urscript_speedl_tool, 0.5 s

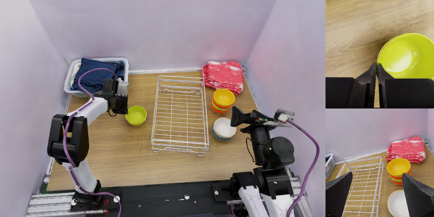R 306 569 376, 1 -14 99, 95 30 3, 84. L -193 822 537, 27 82 50, 95 -17 -25, 4. Camera 896, 0 83 56, 100 0 0

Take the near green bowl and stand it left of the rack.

speedl(in_tool([0.000, 0.000, 0.000, 0.00, 0.00, 0.00]), a=5) # right
rq_move(2) # right
speedl(in_tool([-0.009, -0.003, 0.014, 0.01, -0.01, 0.00]), a=5) # left
rq_move(255) # left
